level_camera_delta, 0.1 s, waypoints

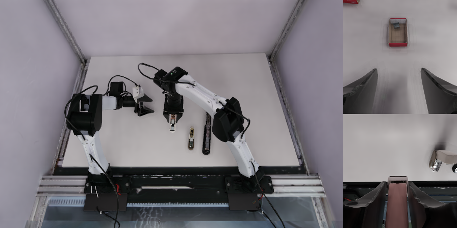R -20 829 437, -4 100 -2, 100 4 -7, 26. L -138 907 560, 95 26 15, 15 0 -99, 60. Camera 957, -3 87 49, 100 3 0

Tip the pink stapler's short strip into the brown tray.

R490490560549495501474 L500500500501501499499
